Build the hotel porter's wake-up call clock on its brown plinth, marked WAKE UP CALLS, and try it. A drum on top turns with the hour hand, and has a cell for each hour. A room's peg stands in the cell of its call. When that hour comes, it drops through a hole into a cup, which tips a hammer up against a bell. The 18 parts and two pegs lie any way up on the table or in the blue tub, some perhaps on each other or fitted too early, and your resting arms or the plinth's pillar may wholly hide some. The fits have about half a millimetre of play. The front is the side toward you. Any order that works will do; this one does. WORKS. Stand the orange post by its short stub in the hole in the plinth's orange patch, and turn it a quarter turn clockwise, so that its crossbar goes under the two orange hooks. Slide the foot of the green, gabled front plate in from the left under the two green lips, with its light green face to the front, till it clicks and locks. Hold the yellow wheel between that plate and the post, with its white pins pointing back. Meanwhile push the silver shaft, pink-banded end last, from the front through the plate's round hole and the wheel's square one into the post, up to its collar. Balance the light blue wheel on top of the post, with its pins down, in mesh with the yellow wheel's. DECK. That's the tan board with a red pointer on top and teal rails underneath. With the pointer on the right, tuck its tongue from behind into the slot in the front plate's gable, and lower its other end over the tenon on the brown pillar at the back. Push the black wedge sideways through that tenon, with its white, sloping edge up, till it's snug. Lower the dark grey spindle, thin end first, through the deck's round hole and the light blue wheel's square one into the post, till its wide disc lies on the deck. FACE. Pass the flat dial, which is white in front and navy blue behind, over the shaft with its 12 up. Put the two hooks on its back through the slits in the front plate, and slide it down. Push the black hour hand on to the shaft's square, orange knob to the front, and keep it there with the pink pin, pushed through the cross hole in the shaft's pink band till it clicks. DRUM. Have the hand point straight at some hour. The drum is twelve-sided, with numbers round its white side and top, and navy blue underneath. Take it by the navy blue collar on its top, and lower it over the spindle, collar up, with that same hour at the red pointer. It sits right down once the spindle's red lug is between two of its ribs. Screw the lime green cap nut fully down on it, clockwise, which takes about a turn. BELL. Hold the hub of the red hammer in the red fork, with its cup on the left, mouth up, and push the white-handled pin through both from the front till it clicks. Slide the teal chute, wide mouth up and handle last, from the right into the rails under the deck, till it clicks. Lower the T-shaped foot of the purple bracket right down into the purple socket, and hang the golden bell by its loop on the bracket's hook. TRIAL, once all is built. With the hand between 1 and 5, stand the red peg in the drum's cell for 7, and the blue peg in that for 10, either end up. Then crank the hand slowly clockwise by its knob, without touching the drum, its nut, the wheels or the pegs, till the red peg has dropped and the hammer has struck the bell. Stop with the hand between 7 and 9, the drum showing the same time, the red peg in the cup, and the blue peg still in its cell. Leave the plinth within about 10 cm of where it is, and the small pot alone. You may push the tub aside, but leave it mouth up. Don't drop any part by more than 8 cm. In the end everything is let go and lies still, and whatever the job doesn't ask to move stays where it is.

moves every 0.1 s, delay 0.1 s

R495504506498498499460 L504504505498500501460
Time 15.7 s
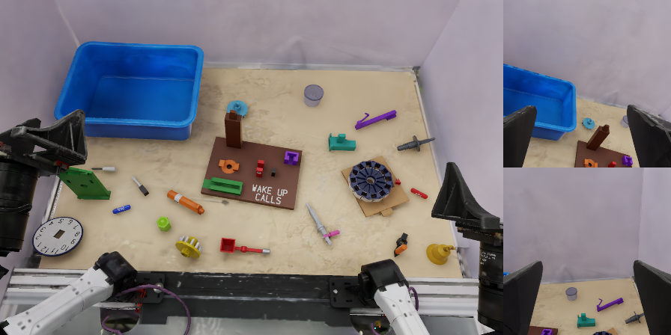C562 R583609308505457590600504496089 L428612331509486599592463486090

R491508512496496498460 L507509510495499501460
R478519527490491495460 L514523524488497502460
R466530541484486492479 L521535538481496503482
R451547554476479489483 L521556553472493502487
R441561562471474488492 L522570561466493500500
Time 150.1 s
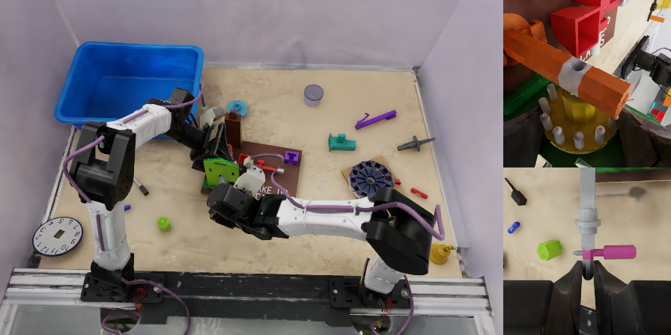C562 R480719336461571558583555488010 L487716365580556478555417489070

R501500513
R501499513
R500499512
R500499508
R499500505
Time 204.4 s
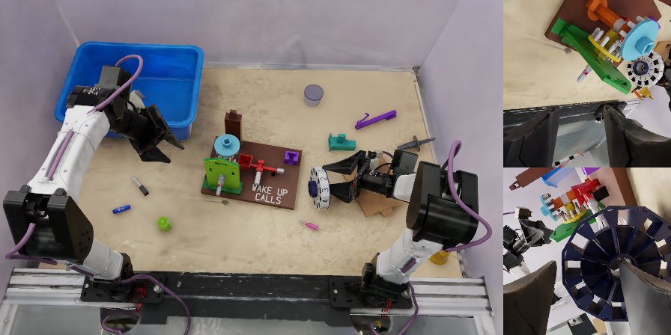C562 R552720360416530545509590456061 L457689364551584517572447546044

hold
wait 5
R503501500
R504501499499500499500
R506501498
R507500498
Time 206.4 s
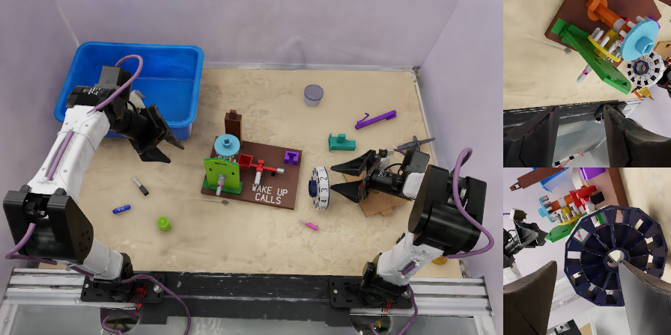C562 R558719360419533548514591462060 L457689364551584517572447546044

R530490511523501473500
R533492511524501468500
R535493509525498461500
R536495507525496456500
R536498506524493452500
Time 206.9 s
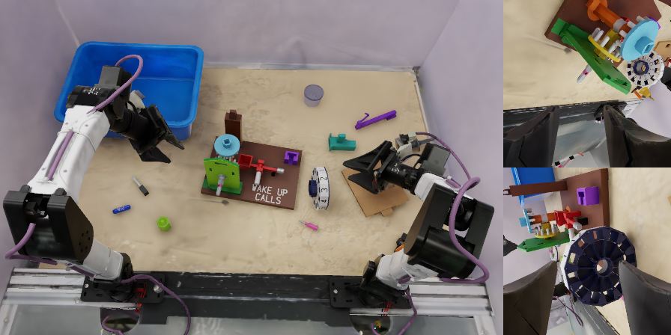C562 R568715364432541561542590486060 L457689364551584517572447546044

R536500504522491450500
R537505502519489449500
R539506501517487447500
R540509500514486449500
R541511499511486450500
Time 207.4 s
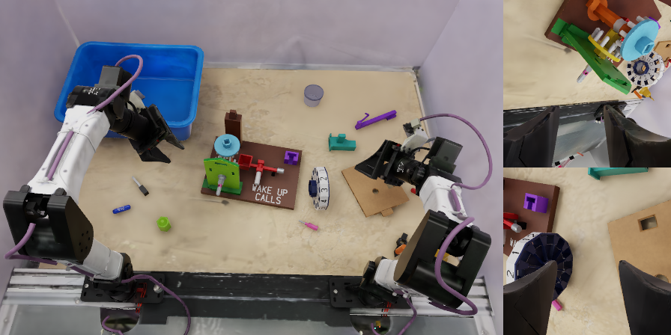C562 R581714364456558569586549514060 L457689364551584517572447546044

R538514498507486454500
R535517496504487458500
R530521494500488464500
R526524491497489469500
R520523494496491476500
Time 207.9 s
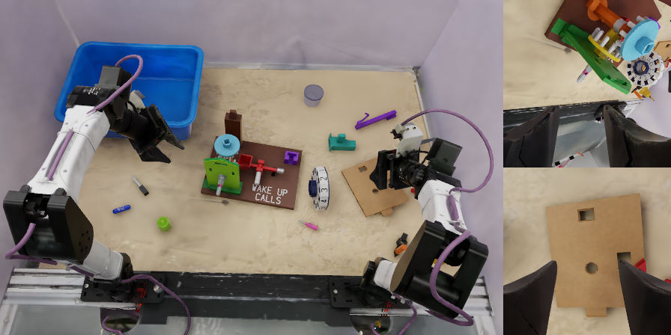C562 R592718363477570568596503528060 L457689364551584517572447546044

R515522497497492482500
R510520499497495489500
R507519499498496493500
R505512501499498495500
R504506503500498496500
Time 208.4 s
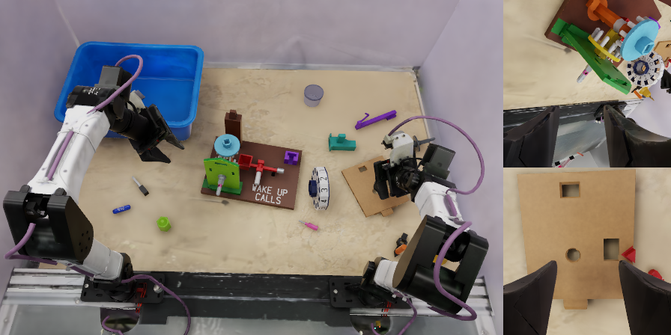C562 R596725360484576563593491534060 L457689364551584517572447546044

R503503504500498497500
R503502504500498497500
R502502504500498497500
R502502504500498497500
R502501504
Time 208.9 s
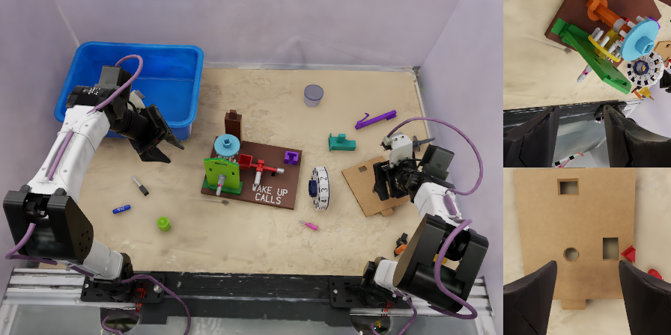C562 R596726360485576563593490535060 L457689364551584517572447546044

R501500503
R501498503
R501497503
R501497502
R501497502
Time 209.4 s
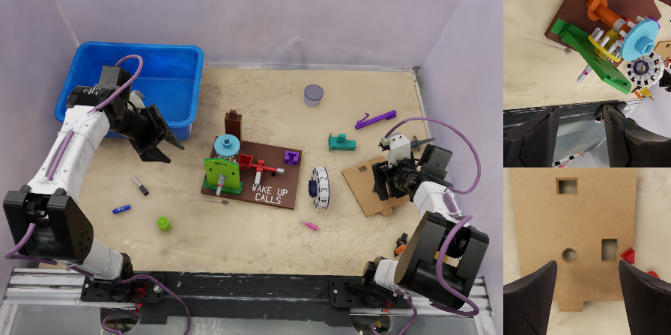C562 R597727360485577562592488536060 L457689364551584517572447546044

R501498502
R501498502
R500498501
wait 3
R503501500498501500466
R506502499496501499466
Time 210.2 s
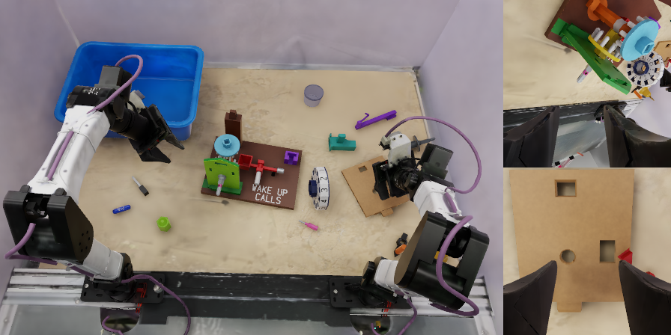C562 R597726361486577563592487536056 L457689364551584517572447546044

R513501503492502497474
R519503504487502496500
R523504507486502495500
R524507508486502495500
R516514501489502497500
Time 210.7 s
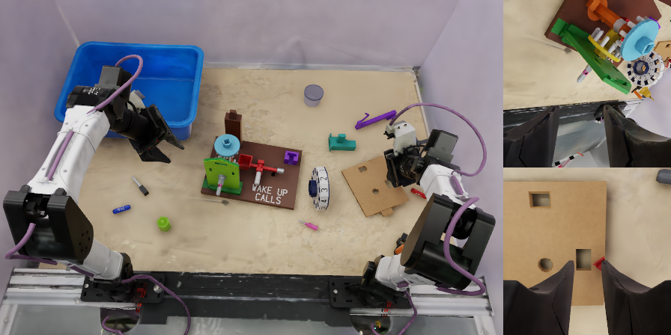C562 R603725367490581558592485536026 L457689364551584517572447546044

R510518496491501499500
R504519490493501500500
R502516489494501500500
R501511490496501500500
R500509491497500500500
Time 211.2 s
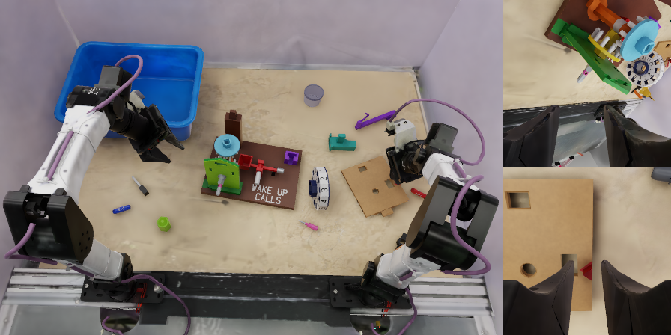C562 R606728369492585553592486537026 L457689364551584517572447546044

R500508491497500501500
R500508491497500501500
R500508491497500501500
R499508491497501501500
R499508491497501501500
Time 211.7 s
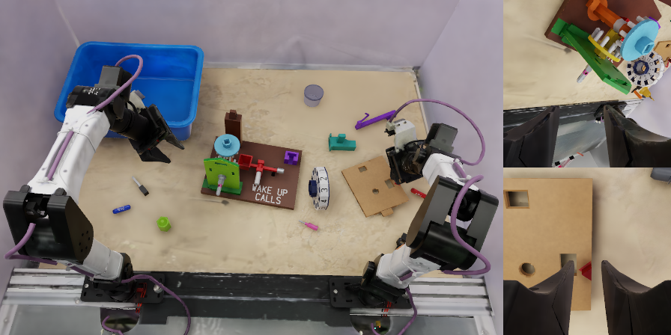C562 R606728369492585553592486537026 L457689364551584517572447546044

R499507492497501501500
R500505495
R501502498
R500502498
hold
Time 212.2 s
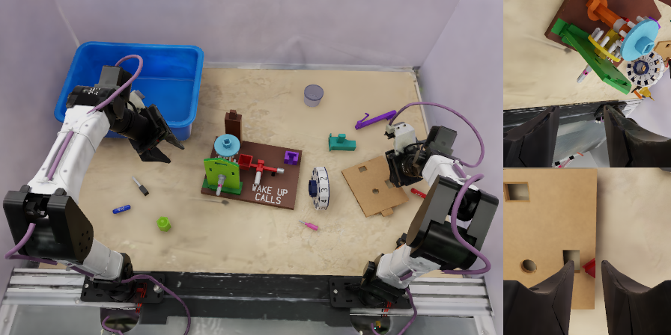C562 R606730367491586551592487537026 L457689364551584517572447546044

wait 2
R500503498
R501506498
R501510498
R503512500
R503511504
R504509507
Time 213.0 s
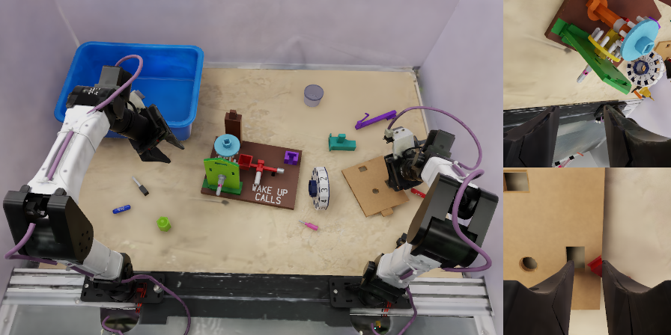C562 R606733365491587548592489537026 L457689364551584517572447546044

R503507507
R503505507
R503502506
R502501505
R502499505
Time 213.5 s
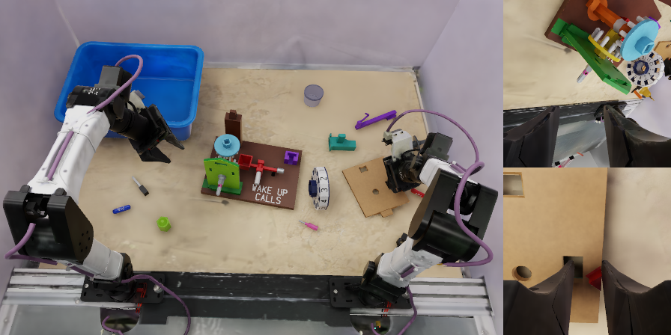C562 R606737365491587549592489536026 L457689364551584517572447546044

R502499504
R502499504
R502499504
R502499504
R501499504
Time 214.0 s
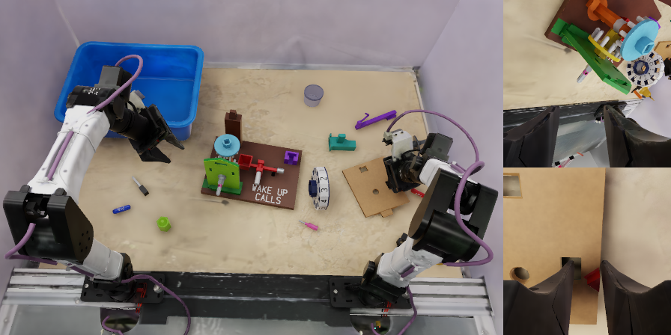C562 R607737365491587549592488536026 L457689364551584517572447546044

R500499503
R499499502
hold
hold
hold
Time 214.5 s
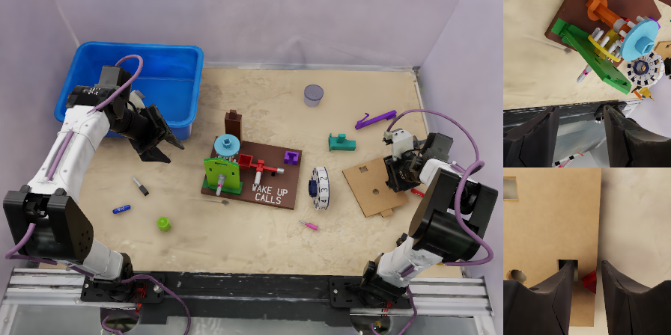C562 R607737366492586550592487537026 L457689364551584517572447546044

R499499500500500501481
R499499500500500501481
R499499500500500501486
R499499500499500501490
R499499500499500501490
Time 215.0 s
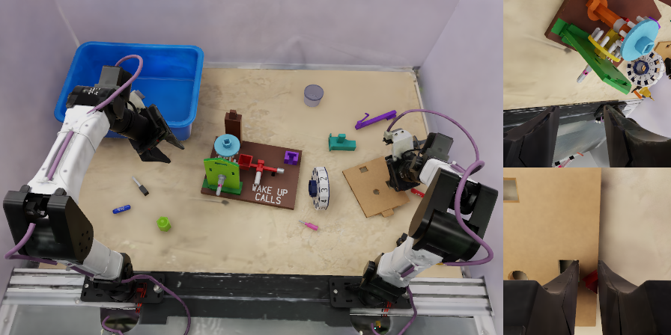C562 R607737366492586550592487537017 L457689364551584517572447546044

R499499500499500501490
hold
hold
hold
hold
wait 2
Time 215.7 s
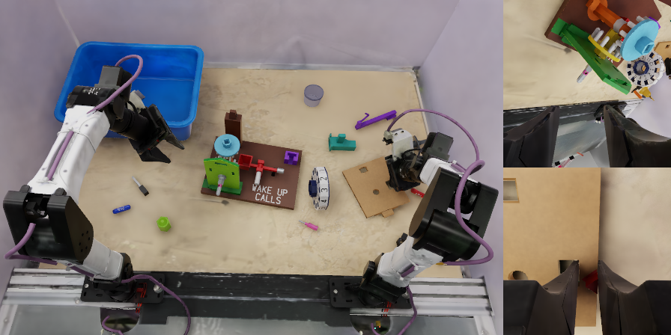C562 R607737366491587549592488537017 L457689364551584517572447546044

hold
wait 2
R501497501
R500494501
R500487501
R501480501
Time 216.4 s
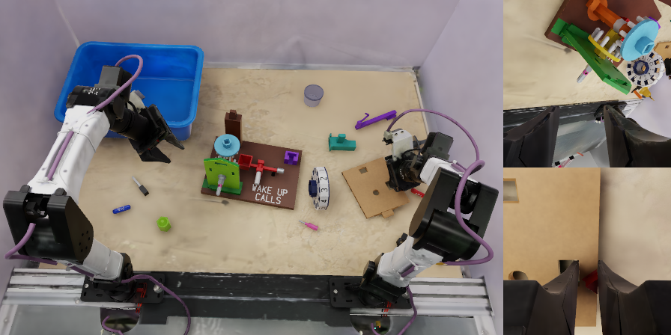C562 R607737366491587549592489537017 L457689364551584517572447546044

R501475502
R501472502503500499490
R500475501503500499490
R500480500
R500487499
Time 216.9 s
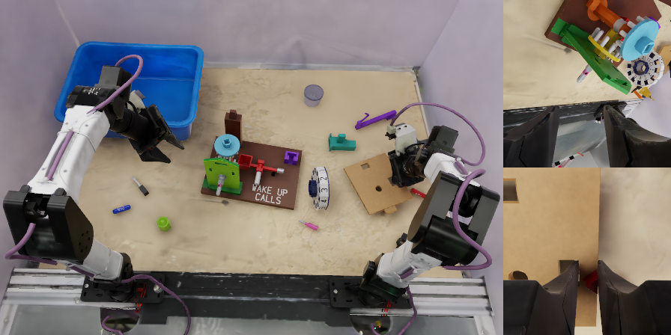C562 R607731366490587548592490537017 L457689364551584517572447546044

R500490500
R501491501
R502490502503500498490
R502490503504500498490
R502490503504500498490
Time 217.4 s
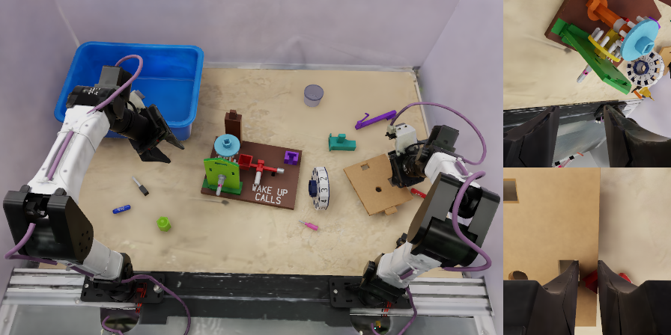C562 R606731365490588547592491537017 L457689364551584517572447546044

R502491503503500498490
R502494502
R501498501
hold
hold
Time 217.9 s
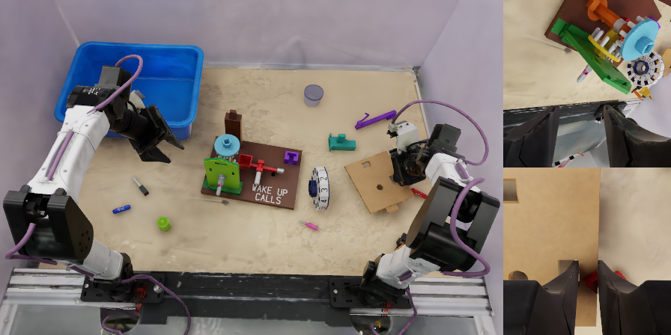C562 R607728366491586549592489537017 L457689364551584517572447546044

R493494499499504506490
R486487498499509513490
R474470501498516523490
R463455503497522531490
R454445506495526534490
R447443506491527534490
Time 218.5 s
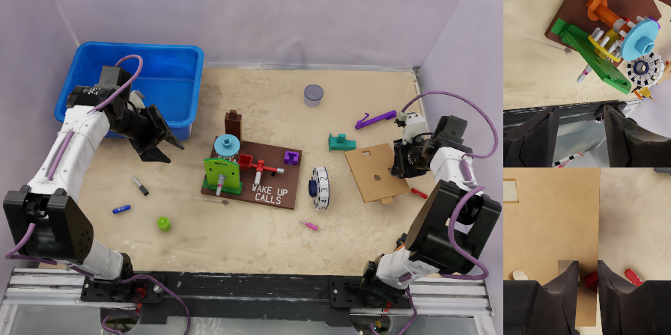C562 R604721367486585551596500527017 L457689364551584517572447546044

R438452504486526530490
R431461503482524526490
R425468503480523518490
R426474504479524511490
R426479507481525503490
